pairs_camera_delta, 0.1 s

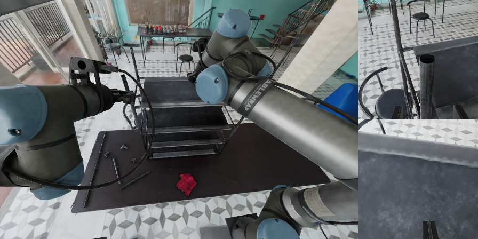R 80 -174 610, -19 19 96, 96 -17 22, 0. L -203 -97 458, 9 -31 94, 99 16 -5, 54. Camera 952, 6 -65 -76

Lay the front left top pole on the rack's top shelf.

R: position x=-11 y=+3 z=+24 rotation rx=+0.1 ry=-0.1 rz=+0.1 | L: position x=+3 y=-11 z=+30 rotation rx=+0.1 ry=+0.0 rz=+0.0 grip=-1
